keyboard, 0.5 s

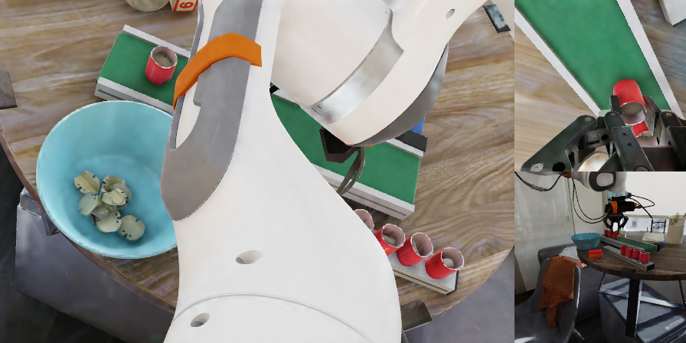R 190 636 430, -17 97 19, -73 0 -68, 29. Camera 711, 28 85 45, 95 -31 0

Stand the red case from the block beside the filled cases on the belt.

> a1 f3 x24
